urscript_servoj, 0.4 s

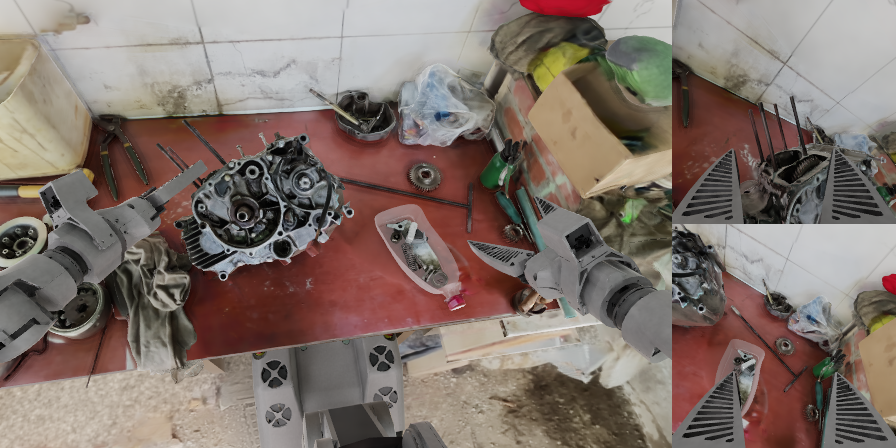R joints -138 -62 64 -168 114 -64 -56, 364 -256 261, 76 3 -65, 35 -86 37, 119. L joints 106 41 -33 -120 -100 55 15, 537 295 215, 79 -42 -44, -7 -78 62, 119. Camera 109 116 830, 45 -13 -88, -15 -99 8
servoj([-2.4043, -1.0856, 1.1190, -2.9361, 1.9929, -1.1148, -0.9807]) # right
rq_move(3) # right
servoj([1.8517, 0.7134, -0.5822, -2.1017, -1.7496, 0.9604, 0.2590]) # left
rq_move(2) # left

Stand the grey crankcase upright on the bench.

servoj([1.5375, 0.7918, -0.3539, -1.6419, -1.8075, 1.0045, 0.1010]) # left
